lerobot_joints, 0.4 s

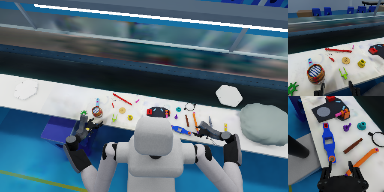R joints -54 39 39 -110 11 4 67, 232 -341 82, 38 56 -74, 84 -54 2, 47. L joints 44 17 -57 -118 -13 26 -68, 264 429 177, 75 -31 -58, -38 -93 1, 70. Camera -113 34 1297, 47 3 -88, 2 -100 -2
{"right_j1.pos": -54.3, "right_j2.pos": 39.4, "right_j3.pos": 39.3, "right_j4.pos": -110.4, "right_j5.pos": 10.6, "right_j6.pos": 3.7, "right_j7.pos": 66.7, "right_grip.pos": 67, "left_j1.pos": 44.1, "left_j2.pos": 17.2, "left_j3.pos": -57.4, "left_j4.pos": -118.4, "left_j5.pos": -13.2, "left_j6.pos": 25.8, "left_j7.pos": -68.4, "left_grip.pos": 100}

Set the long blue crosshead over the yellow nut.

{"right_j1.pos": -53.5, "right_j2.pos": 50.2, "right_j3.pos": 29.0, "right_j4.pos": -106.5, "right_j5.pos": 10.9, "right_j6.pos": -2.4, "right_j7.pos": 63.8, "right_grip.pos": 65, "left_j1.pos": 44.1, "left_j2.pos": 17.2, "left_j3.pos": -57.4, "left_j4.pos": -118.4, "left_j5.pos": -13.2, "left_j6.pos": 25.8, "left_j7.pos": -68.4, "left_grip.pos": 100}
